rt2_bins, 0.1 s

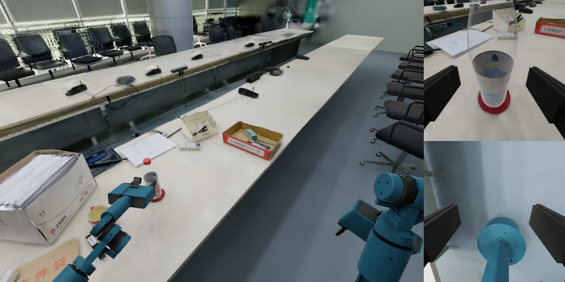R 379 -423 204, 24 0 -97, -68 -72 -17, 72. L 664 286 147, 92 -13 -37, -14 -99 0, 72. Base. Camera 58 1 797, 82 0 -58, 0 -100 0

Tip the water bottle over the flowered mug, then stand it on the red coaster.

1 128 128 128 128 128 128 0 128 128 128 128 128 128 0 128 128 128
